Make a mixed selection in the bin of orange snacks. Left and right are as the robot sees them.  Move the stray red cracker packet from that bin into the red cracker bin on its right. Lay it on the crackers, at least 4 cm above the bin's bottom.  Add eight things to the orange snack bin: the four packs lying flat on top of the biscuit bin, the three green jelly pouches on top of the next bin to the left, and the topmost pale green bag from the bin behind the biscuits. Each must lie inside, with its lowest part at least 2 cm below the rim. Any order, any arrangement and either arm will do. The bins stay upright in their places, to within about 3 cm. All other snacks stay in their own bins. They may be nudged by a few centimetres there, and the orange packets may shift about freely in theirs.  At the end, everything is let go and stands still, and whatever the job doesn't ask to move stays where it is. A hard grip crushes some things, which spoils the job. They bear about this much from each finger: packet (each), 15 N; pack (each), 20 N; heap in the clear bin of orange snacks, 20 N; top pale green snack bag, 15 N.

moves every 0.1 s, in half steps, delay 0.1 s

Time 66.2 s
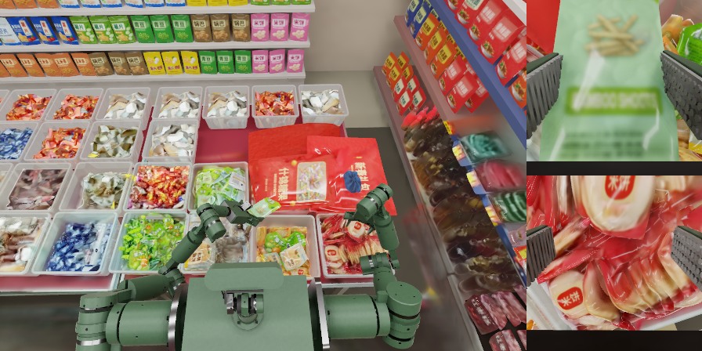C556 R603798376503600505591500459082e619771334 L498797394553578533558495419064e414779325

L604530425505520490500
L600552433505518490500
L569584459503512493500
L540610485
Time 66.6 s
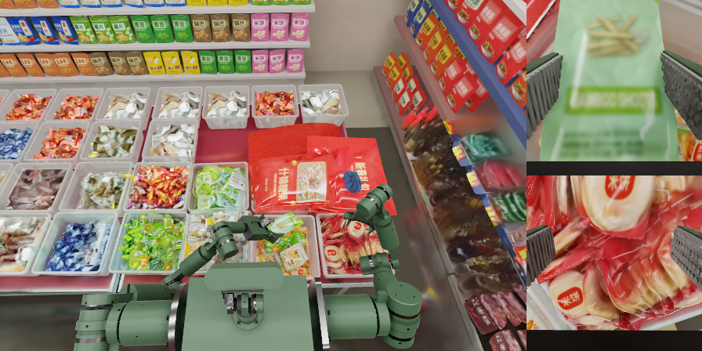C556 R603798376503600505591500459082e619771334 L520805380563572529546495411064e417784316

L521594496e508520453
L512568497e514514458
L511548495
L506538499
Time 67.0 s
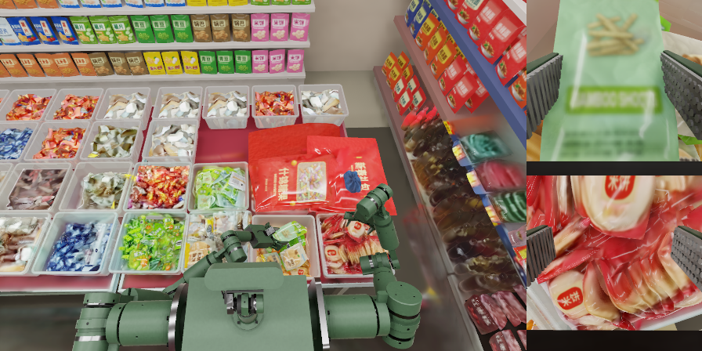C556 R603798376503600505591500459082e619771334 L525823379564572528545495411064e417788308

L502520499500500500516
L500506500500500500516e511502484
L502500499500500500513e512500485
L502498499500500500505
